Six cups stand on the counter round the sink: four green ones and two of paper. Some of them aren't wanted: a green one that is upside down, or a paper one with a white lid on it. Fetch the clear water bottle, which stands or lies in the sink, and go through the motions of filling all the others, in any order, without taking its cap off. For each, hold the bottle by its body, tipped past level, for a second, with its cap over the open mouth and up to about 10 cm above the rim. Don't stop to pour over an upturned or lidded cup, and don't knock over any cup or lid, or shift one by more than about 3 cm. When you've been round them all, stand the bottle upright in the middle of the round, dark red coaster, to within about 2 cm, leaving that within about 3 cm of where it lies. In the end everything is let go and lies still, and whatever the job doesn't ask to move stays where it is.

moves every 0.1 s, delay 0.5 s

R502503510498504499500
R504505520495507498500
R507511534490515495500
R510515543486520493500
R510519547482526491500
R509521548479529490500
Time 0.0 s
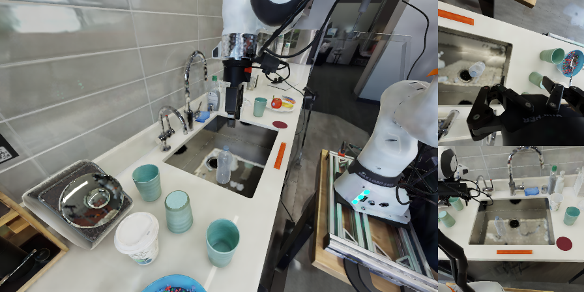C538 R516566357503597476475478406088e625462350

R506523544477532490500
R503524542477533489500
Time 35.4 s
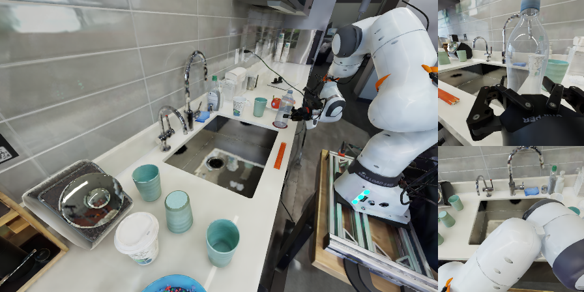C538 R595608476400498498498500600088e633508423

R535481496499496502500
R526481496498495502500
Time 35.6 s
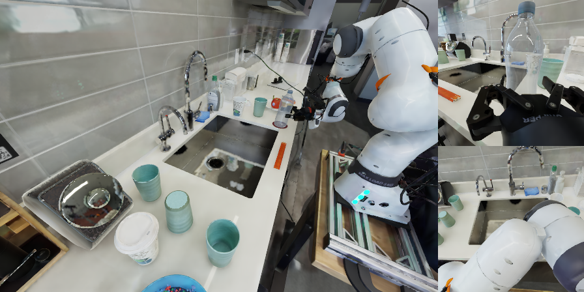C538 R599608477400499500500500600088e635508423

R514486495497495502500
R507490495497495501500
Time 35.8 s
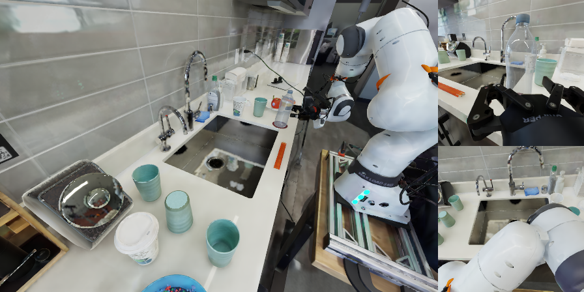C538 R607606477400499501501499600088e638508423

R503493495497496501500
R502494494497496501500
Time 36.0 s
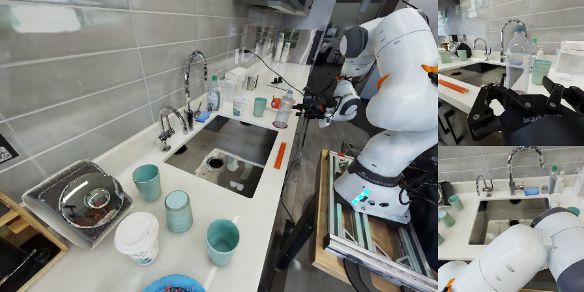C538 R615603477400499501501498600088e642508423

R502494494497496501500
R502494494497496501500
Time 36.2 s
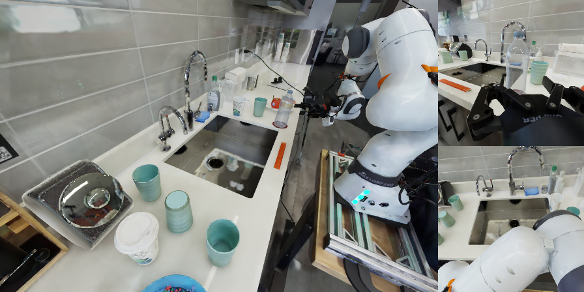C538 R617602477400498501501497600088e643508423

R502494496497497501500
R503496498
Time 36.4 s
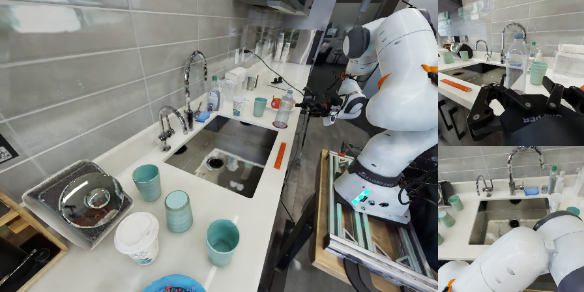C538 R618601478400498500500497600088e643508423

R502497499
R502498500
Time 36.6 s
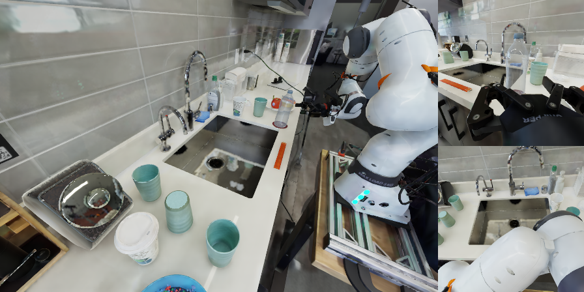C538 R618601477400498500500498600088e643508423

hold
hold
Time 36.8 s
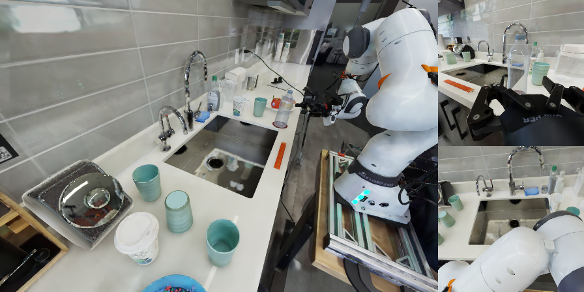C538 R618600476400498498498499600088e643508423

hold
hold
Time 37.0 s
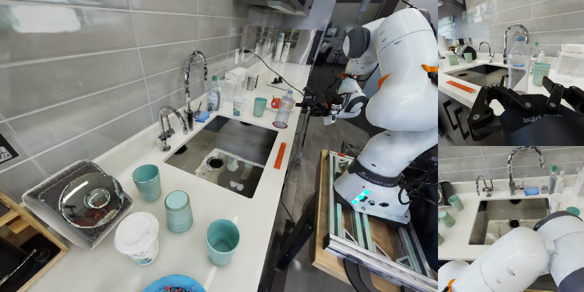C538 R618600476400498497497500600088e644508423

hold
hold
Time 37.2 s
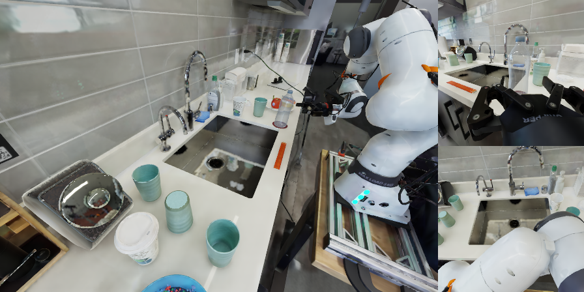C538 R619599476400498497497500600088e644508423

hold
hold
